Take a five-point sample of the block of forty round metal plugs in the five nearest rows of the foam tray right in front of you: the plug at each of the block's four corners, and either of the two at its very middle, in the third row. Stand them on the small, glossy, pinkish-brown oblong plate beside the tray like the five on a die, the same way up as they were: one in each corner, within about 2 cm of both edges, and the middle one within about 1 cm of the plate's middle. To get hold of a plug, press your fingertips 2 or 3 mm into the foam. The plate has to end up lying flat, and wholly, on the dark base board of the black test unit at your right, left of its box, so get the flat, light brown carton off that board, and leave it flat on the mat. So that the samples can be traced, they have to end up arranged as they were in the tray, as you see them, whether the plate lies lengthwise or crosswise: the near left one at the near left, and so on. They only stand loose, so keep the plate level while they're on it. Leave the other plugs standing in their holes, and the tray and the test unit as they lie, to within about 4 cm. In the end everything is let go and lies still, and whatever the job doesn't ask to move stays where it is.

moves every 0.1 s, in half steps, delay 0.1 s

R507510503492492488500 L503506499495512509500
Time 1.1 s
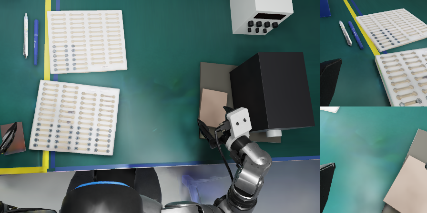C576 R562669278464559572590504542082e571663214 L428674274536526590593493465082e439682207

R515520506484482479500 L506514496489526517500
R522526510479476471494 L508518495484536524493
R525528512480474469494 L508522495484536524493
R525528512480474469493 L508522495484536526492e455458489
R526528510478474468500 L507522494484536526495e454454491
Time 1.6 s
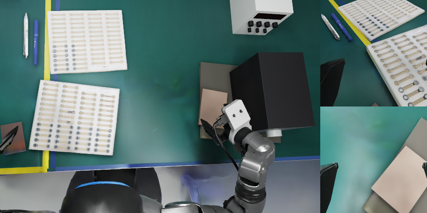C576 R566674279466575557582494557075e575655216 L430678273550542576583502444074e432677207

R526528510478474468494 L510518495484538524494
R525528512480474469500 L510516497486538520500
R528528511480476469495 L508518495485538522494
R528528511480476469500 L504518495486536525500e466450511
R529526509479474466495 L502520494486536525494e466446511
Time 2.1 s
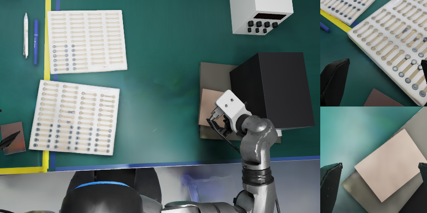C576 R570680281474588540569488572068e578646221 L432681272559558555565506424066e425669208

R529528509478474468500 L507516494487536523500
R531528508476474467495 L508514497488536521494
R532532506477476465500 L506514496487536523500
R535532503475476465495 L501516496486536525494e482448531
R535530503475476465500 L500516494484536526500e484444530
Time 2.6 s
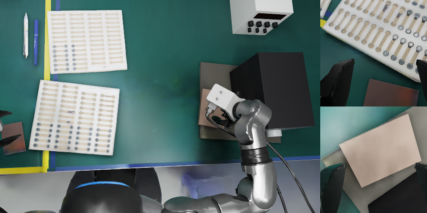C576 R575686284491598520547487587061e576642231 L434686270559576528537505407056e419658213

R535530505475476465495 L502512494484536524494
R536528505477476465500e486498537 L506514496486536520500
R538528508478476464494e484498537 L503516493493538519495
R540530507477476465500 L497518490499540519500e498474521
R543536506477476465495 L497516490506542517495e498476512
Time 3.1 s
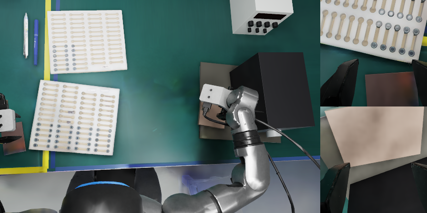C576 R580693286512599503527494596053e573643239 L436690268551586504507500400048e417652220

R543536506479476466500 L500510494510540512500
R533522504486482475500 L504504501511528504500
R529516503495490485500 L496500505510520506500
R524512505500496494500 L496498505509514505500e498480506
R519514505 L496496505509514505500e498474506
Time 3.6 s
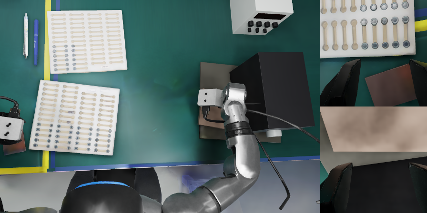C576 R586699286526596495515502599051e570646243 L437692266546589497486504401045e417650221

R516512504e495494509 L498494506507510503500
R515508506e497492507 L502496507506508500500
R511508504501500498500 L499494508508506501500
R512510502 L497494507507508503500
R509510505 L495494507507508503500e500482506
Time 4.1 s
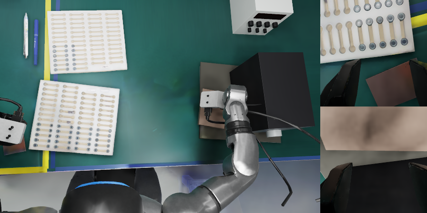C576 R589703285528596494514502599051e570646244 L437693265544590495477506403045e417647222

R508504507 L495494509507506505500e500480506
R507500505 L495494507
R502496505 L501494509
R502494507 L498490510
R500494506 L498488512
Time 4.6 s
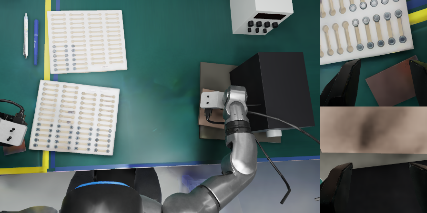C576 R590704286528596494514502599051e569647245 L437694265542591494474506404045e417645222

R500494506 L498490510
R500494506 L497494507
R500496504 L499496504
hold
hold
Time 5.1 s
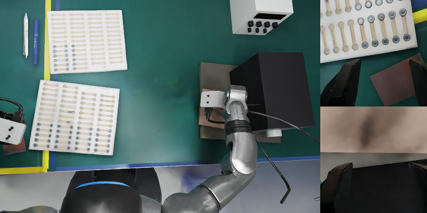C576 R590704286528596495514501599051e569647245 L437693266542591496475508404045e417645223

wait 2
R517506500 L501506496503516503495
R533516498 L503510493506530507495
R527526496 L502516490508544512494
R515534495 L499520485510546514500
R506532496 L501520485510546514500e501500509
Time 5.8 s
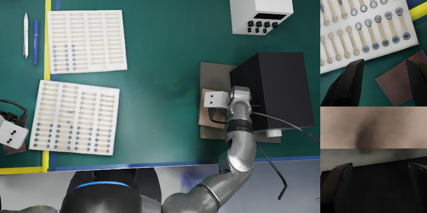C576 R593707287528596496515500599051e568648246 L438693266539592494459512410038e417646224

R505530493 L500520483510546514500e501496509
R493518495 L504520484508548514494
R481512495 L503522482508548514494
R458506497 L504520484508548512494
R438504500 L502520484508548514500
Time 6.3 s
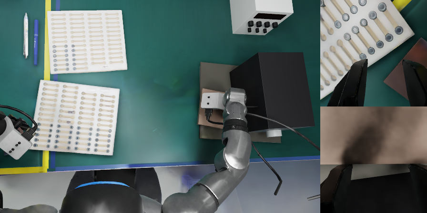C576 R592710287529596496515499599051e567650247 L438696264528596491431513429031e418647225

R425506501 L505518487510550512500e501498509
R422506502 L503518486510550514500e502494507
R425504501 L503520482508550514495
R423506500 L505522481506548513495
R424502503 L506520483508548512494
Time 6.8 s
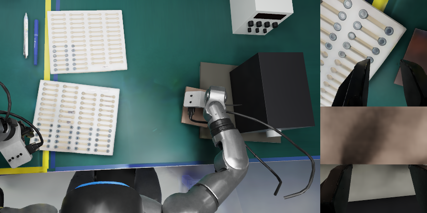C576 R577711287528596496515500599051e566652247 L439699262516598491410511458026e418647227

R424504503 L505518487510548512500
R439504502 L504518489510548512495
R452508501 L504516489510548512500
R474504501 L502518488510548512495
R485500499 L502516488511548515500
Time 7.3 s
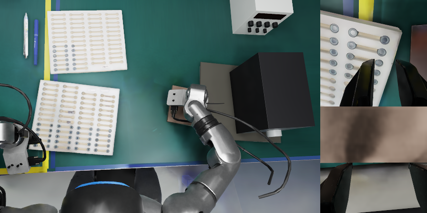C576 R565711288529596495516500599051e563653249 L440702259505600496400505494018e418650227

R496484499 L503512493507534509500
R499472497e509470504 L502506494504518506500
R500468500e511464504 L500506496499506502500
R498476495 L500504496
R495488492 L499504497
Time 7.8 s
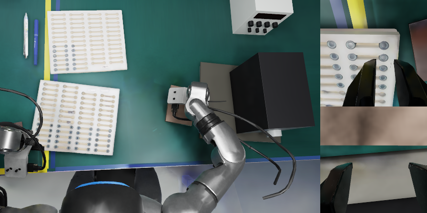C576 R565706289529595496515499599051e564649250 L441703258501600499400501508016e419651226

R498486495 L499504497
R499484497 L499504497
R498482499 L499504497
R498482499
R496488499e500478504
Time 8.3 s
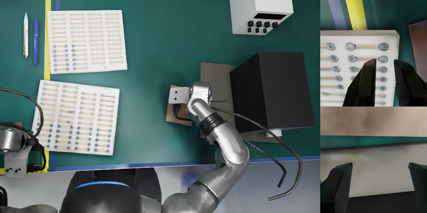C576 R566702288529595495515500599051e565646250 L440704258501600499400501509016e419651227

R496494499e500482504 Le497490501
R497502497 Le497490501
R498506495
R499504497
hold
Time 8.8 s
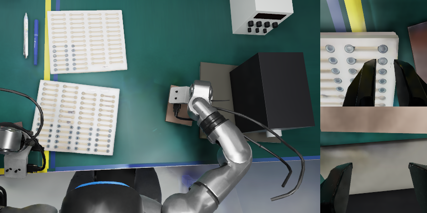C576 R565701288529596495515501599051e565644250 L440704258501600498400501509016e418650227

hold
L501510498
L501518498
L501522498
L500518500
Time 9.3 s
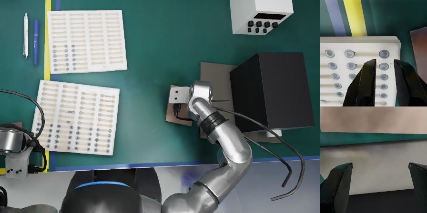C576 R566702288529596495515501599051e565644250 L441706257501600498400501510016e419651226

L498516499
L497514501
L499514502
L499514502
L497512501
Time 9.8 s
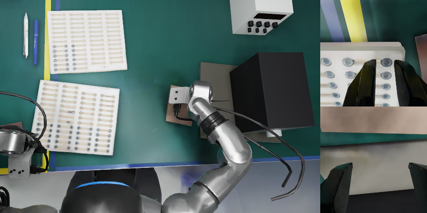C576 R566702288529596495514501599051e565644250 L441710257501600498400501510016e419654226

L497508501
L497506501
L497504501
L497504501
L497504501
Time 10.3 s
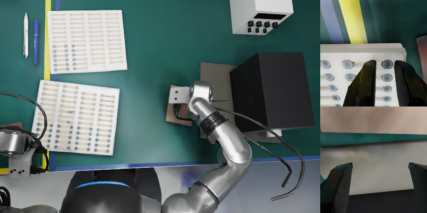C576 R565702288529596495514501599051e565644250 L441710257501600498401501511016e419655226

L497504501
L497504501
L497504501
L497504501501498503484
L499504502501498503484
L502504501501498498492
L502504501500498500492
L502504501500498500492
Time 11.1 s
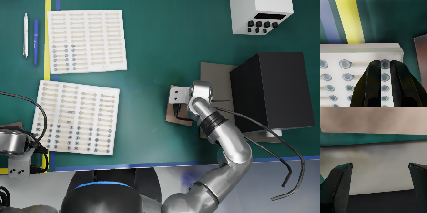C576 R565702288529596495514501599051e565644250 L440710257500600499401500510008e419655226

L503498499
L504490500
L504478500
L504468500
L489470496499490497492
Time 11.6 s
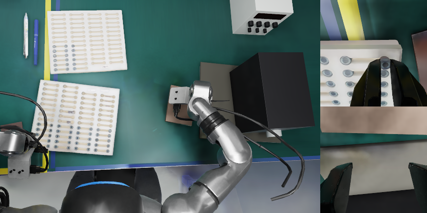C576 R565702288529596495514501599051e565644250 L440707257499600499400499509008e419652225

L473474492498480495492
L457484494500470496492
L449490500501466496492
L445496503503464499492
L444498506504468501492
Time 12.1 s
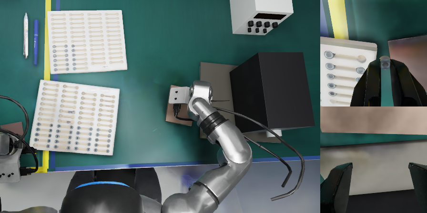C576 R565702288529596495514501599051e565644250 L432705254501600497400501490008e417647222

L455498506504474500492
L464504505504482501492
L470506506504488501492
L475510503502492501492
L479510498
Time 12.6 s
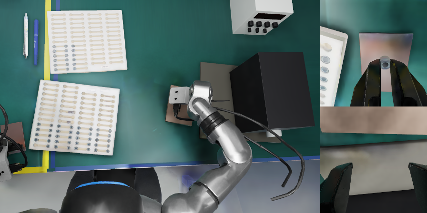C576 R565702288529596495514501599051e565644250 L425706255501600499403501477008e417645220

L479510498499496502492
L482510497499496502492
L482510497499494502492
L484508498
L488504498
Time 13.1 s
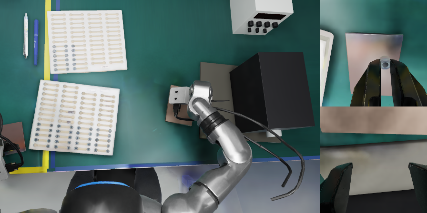C576 R565702288529596495514501599051e565644250 L422708255501600499403501474008e417647220

L492502499e499490502
L496500499
L494500498
hold
hold
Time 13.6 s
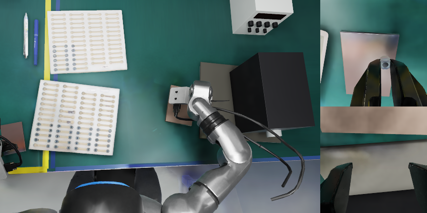C576 R565702288529596495514501599051e565644250 L421708255501600499404501473008e417646220

hold
L500506489
L499510480
L501512487
L502510505
L503512510
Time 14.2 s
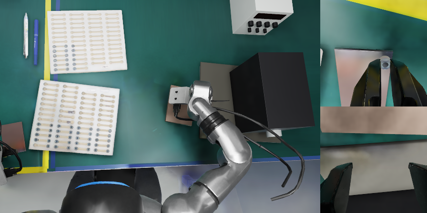C576 R565702288529596495514501599051e565644250 L421710252500600498404500473008e417646218

L500512504
L498512499
L500510500
L500506500
L499504502
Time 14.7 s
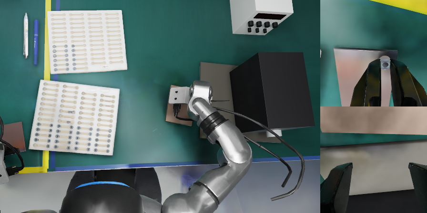C576 R565702288529596495514501599051e565644250 L421712253501600499403500474008e417648218

L500504500501500498514
L500504500501498498508
L500502500500498500506
hold
hold
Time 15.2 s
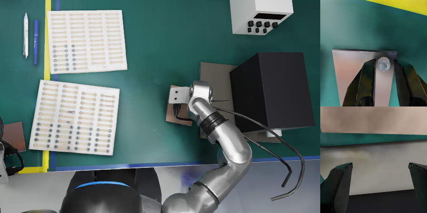C576 R565702288529596495514501599051e565644250 L421713252500600499403500474016e417648218

L504500500
L504484500
L503470499
L521454519500510500500
L543450540503520499500
